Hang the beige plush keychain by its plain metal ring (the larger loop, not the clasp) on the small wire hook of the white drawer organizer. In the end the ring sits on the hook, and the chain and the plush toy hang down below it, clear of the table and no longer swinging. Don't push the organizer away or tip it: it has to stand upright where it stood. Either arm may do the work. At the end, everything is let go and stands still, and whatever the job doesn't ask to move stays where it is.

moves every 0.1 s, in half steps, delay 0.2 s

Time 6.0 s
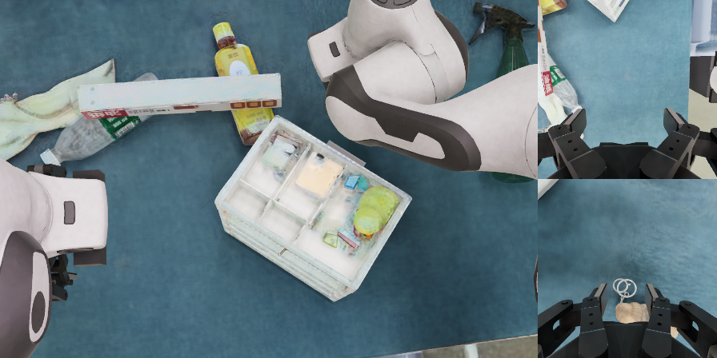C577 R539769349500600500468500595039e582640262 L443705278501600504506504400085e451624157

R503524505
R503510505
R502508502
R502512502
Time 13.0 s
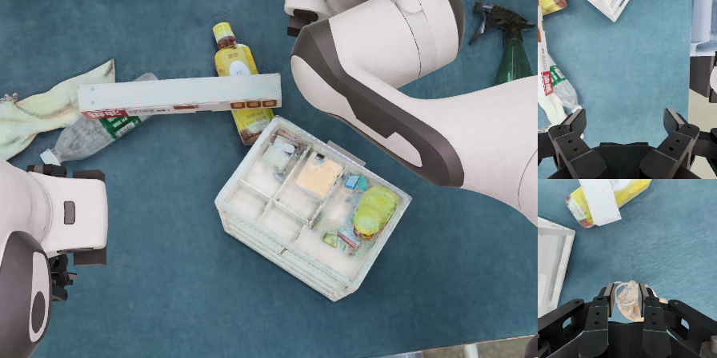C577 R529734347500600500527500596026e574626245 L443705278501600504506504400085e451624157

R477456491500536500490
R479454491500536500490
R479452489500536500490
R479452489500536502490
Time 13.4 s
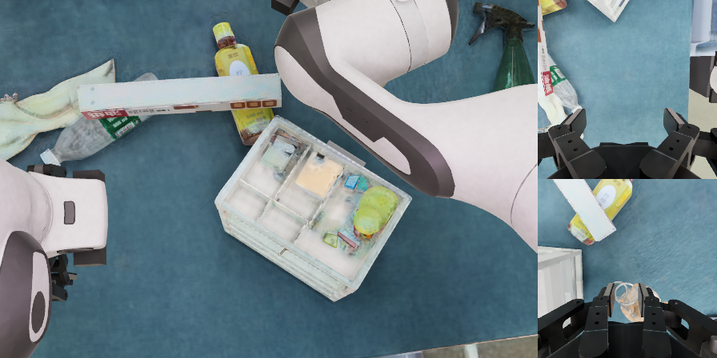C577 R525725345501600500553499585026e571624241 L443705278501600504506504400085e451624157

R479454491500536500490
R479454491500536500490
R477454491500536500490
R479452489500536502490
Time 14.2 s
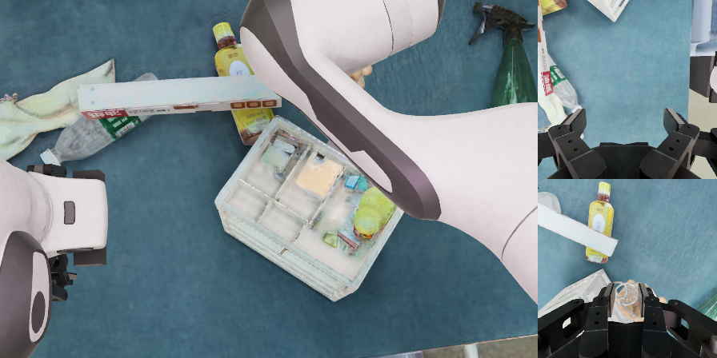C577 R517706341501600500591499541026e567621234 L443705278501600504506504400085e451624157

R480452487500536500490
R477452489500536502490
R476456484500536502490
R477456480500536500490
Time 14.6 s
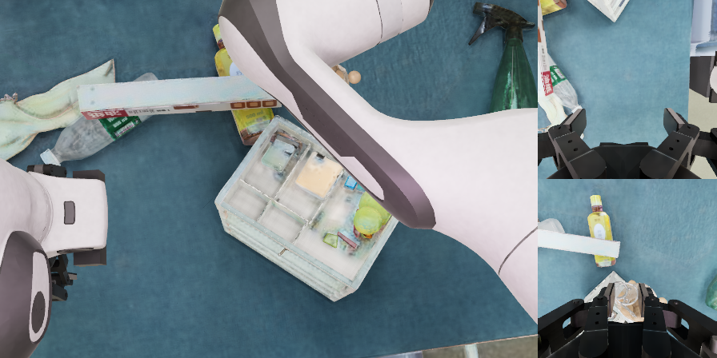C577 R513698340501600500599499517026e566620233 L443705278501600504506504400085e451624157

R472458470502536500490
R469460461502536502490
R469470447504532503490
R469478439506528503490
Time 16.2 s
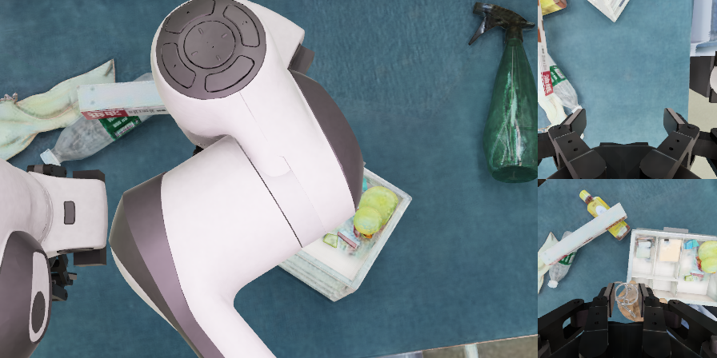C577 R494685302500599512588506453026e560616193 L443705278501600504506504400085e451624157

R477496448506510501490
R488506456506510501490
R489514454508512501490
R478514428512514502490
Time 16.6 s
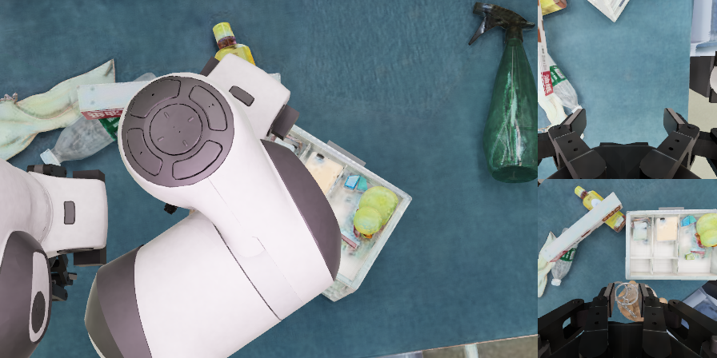C577 R489685292500599515583508445026e559619183 L443705278501600504506504400085e451624157

R484506447510508501490
R499522465512504502490
R508542471516506502490
R510556449522508499490
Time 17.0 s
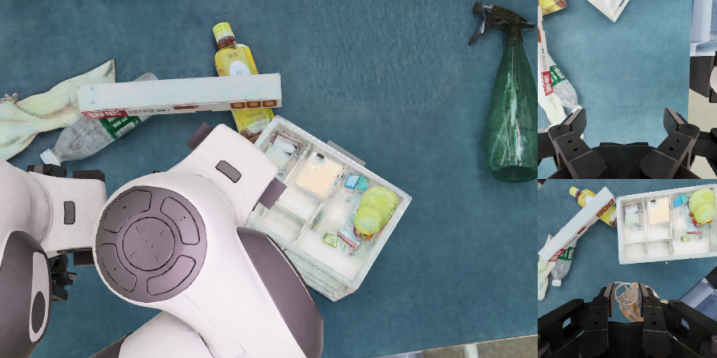C577 R487688281501597522578513439026e560624169 L443705278501600504506504400085e451624157

R502530458516504500490
R509530479514502500490
R519544493516500500490
R527568482524500500490
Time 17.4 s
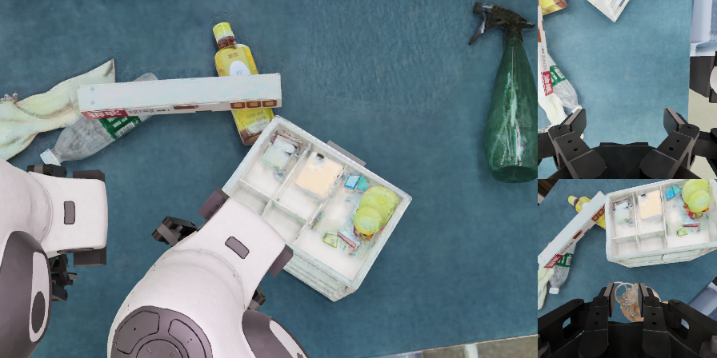C577 R489696274503594534576520438026e562630157 L443705278501600504506504400085e451624157

R513542478518500501490
R513536484516500500490
R516544490518500501490
R526566486524500500490
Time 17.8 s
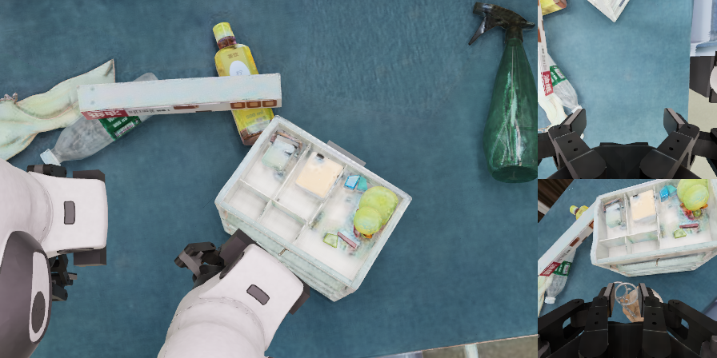C577 R493706271504589546576527441026e565636149 L443705278501600504506504400085e451624157

R523562479522500499490
R513544484516500500490
R509534491512500500490
R509528495512500500490
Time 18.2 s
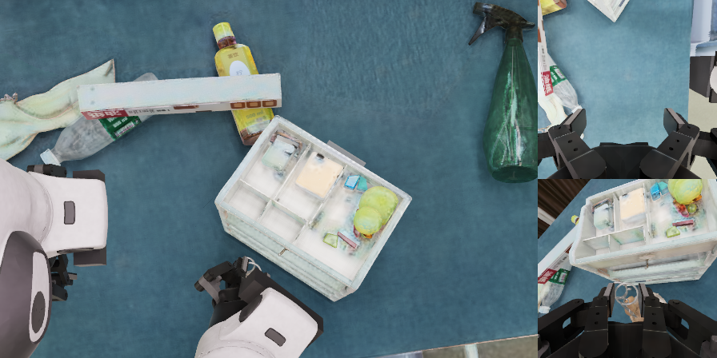C577 R498719268505581559576535446026e567643142 L443705278501600504506504400085e451624157

R507520493510500501490
R503516492508500501490
R505514495506498501490
R503514496506500499490
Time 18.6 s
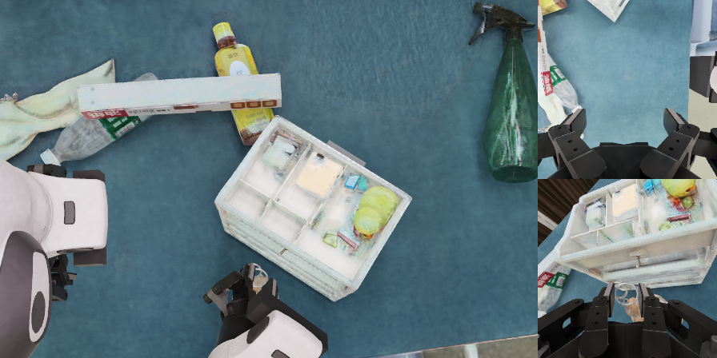C577 R500724267505577564576538448026e567646140 L443705278501600504506504400085e451624157

R505512497e498520486
R503510496506500501490
R502510498506498501490
R502510498
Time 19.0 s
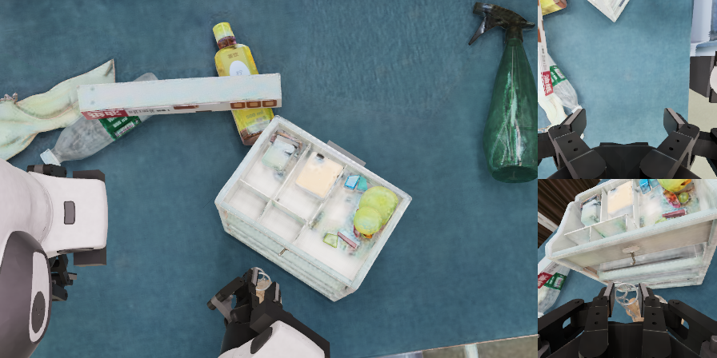C577 R500727266506575566577539449026e567648138 L443705278501600504506504400085e451624157

R500504498
hold
hold
hold
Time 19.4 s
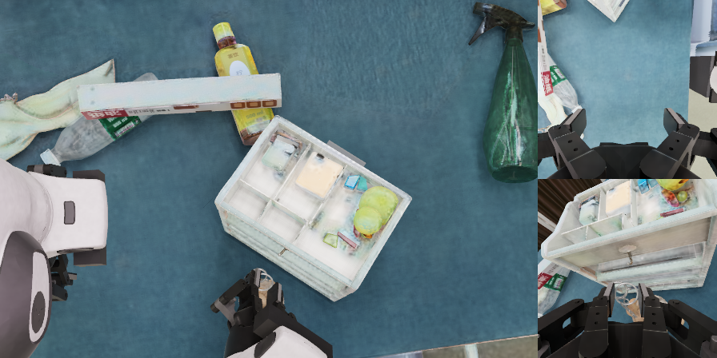C577 R501728266505573568577540450026e567649137 L443705278501600504506504400085e451624157

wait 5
R508506511
R515510520502502498490
R515510522
R508506517
R504504513
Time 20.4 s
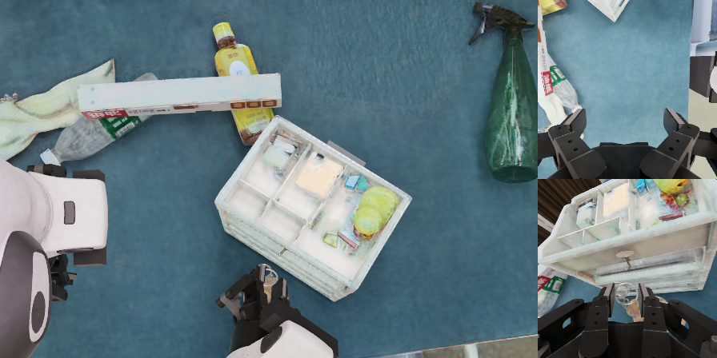C577 R503729268506573568577540450026e566648138 L443705278501600504506504400085e451624157

R508506513
R508504515
R508502513
R508502513e486504500
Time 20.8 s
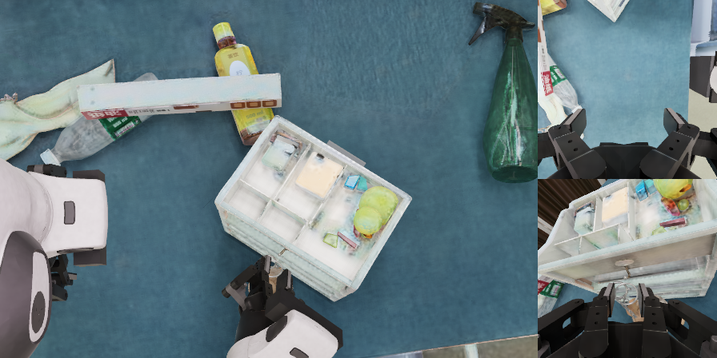C577 R504730271506573568577541450026e563647139 L443705278501600504506504400085e451624157

R508502513e486504500
R503502508
hold
hold
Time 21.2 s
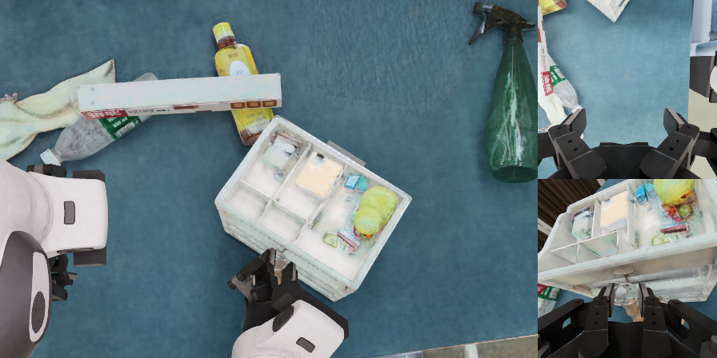C577 R506730273506573568577540450026e560647140 L443705278501600504506504400085e451624157

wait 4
R502504502
R503508505
R502510502
R502510502
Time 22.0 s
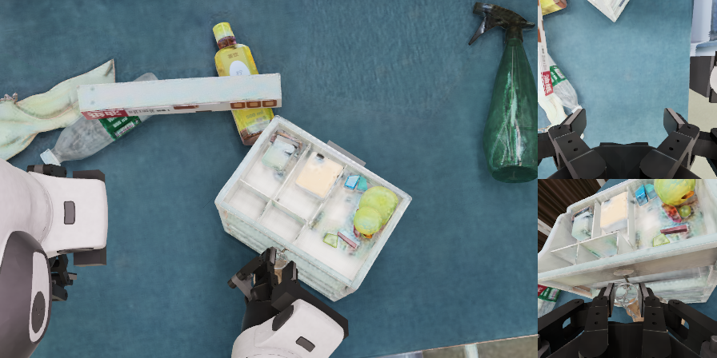C577 R506731274506573568577540450026e560647140 L443705278501600504506504400085e451624157

R500508500
R500508500
R500508500
R500508500
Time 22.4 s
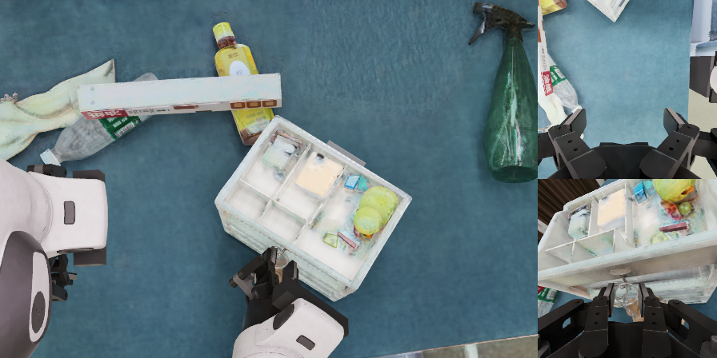C577 R506733274506573568577540450026e558646141 L443705278501600504506504400085e451624157

R500506500
hold
hold
hold
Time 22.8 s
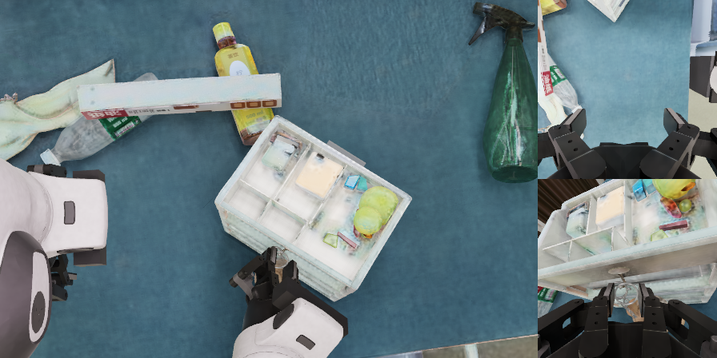C577 R506734274506573569577540450026e557646141 L443705278501600504506504400085e451624157

R500502498500498502514
R500502498500498502513
R500500498500500502513
R500498500500500500505
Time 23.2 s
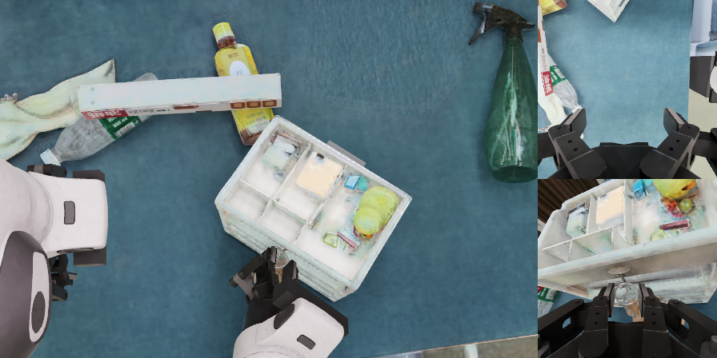C577 R506734274505573569577541451034e557646141 L443705278501600504506504400085e451624157

hold
hold
hold
hold
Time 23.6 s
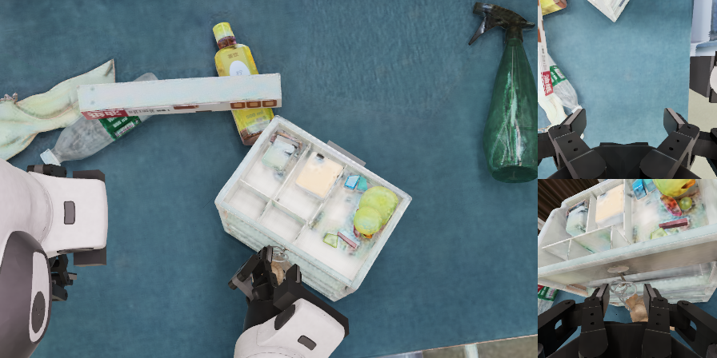C577 R506734274505573568577541451039e558645141 L443705278501600504506504400085e451624157

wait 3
R494496489500500500507
R487492480500500500507
R479484467500500500515
R479480465500500502510
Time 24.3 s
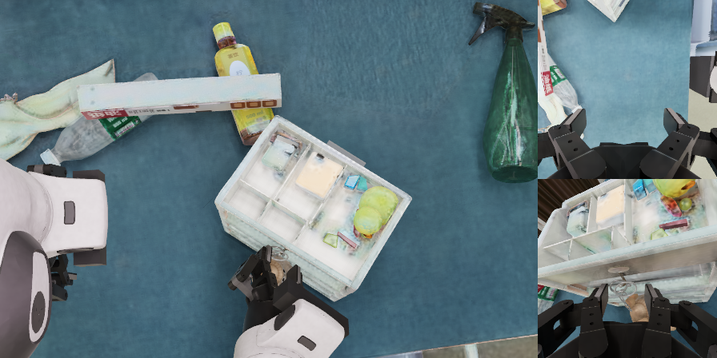C577 R506733273505573569577541451044e559646141 L443705278501600504506504400085e451624157

R474466456498500502526
R469456447498500500519
R470458453498500500526e545546470
R479470465500502500516e526538477
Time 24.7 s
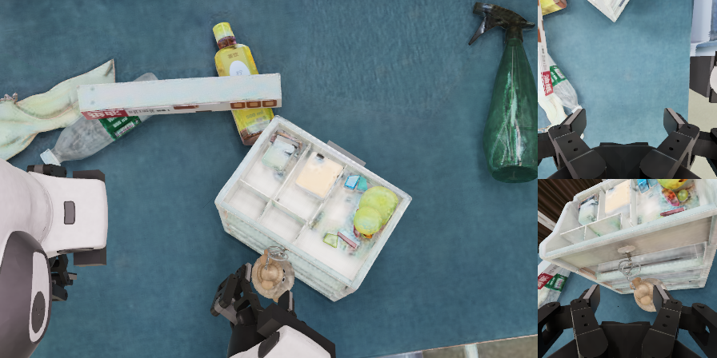C577 R500728265504573568577541451064e568652135 L443705278501600504506504400085e451624157

R494490489500502500507
R496498497
hold
hold
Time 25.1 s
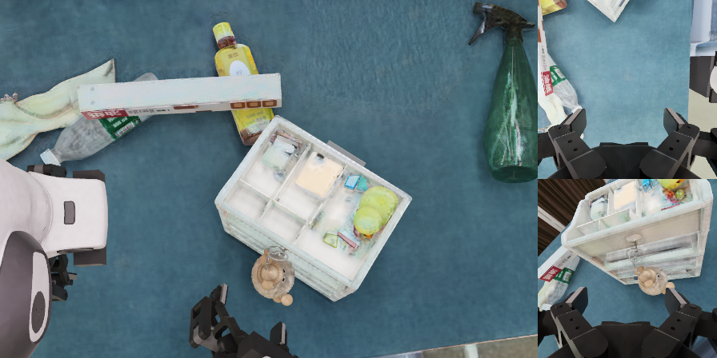C577 R497722259505573568577541451085e573658131 L443705278501600504506504400085e451624157

hold
hold
hold
hold
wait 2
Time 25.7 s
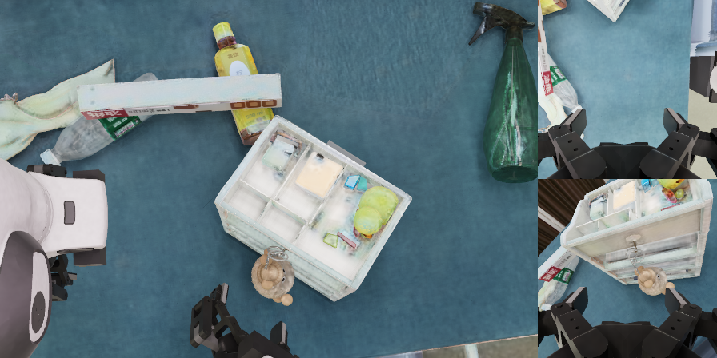C577 R497722259505573568577541451085e573658131 L443705278501600504506504400085e451624157

hold
hold
hold
hold
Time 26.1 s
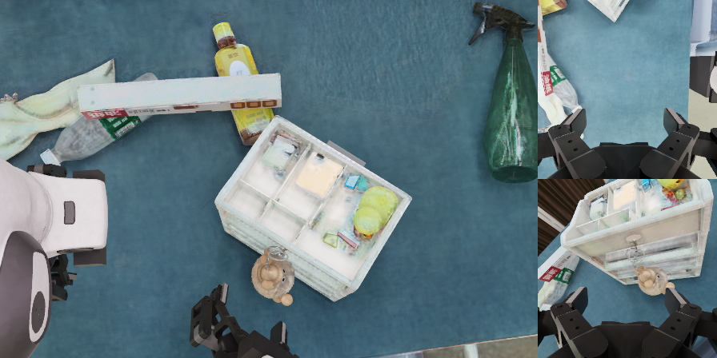C577 R497722259505573568577541451085e573658132 L443705278501600504506504400085e451624157

hold
hold
hold
hold
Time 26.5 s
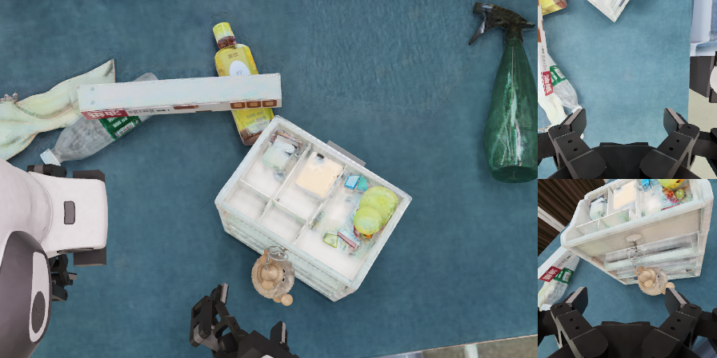C577 R497722259505573568577541451085e573658132 L443705278501600504506504400085e451624157

done
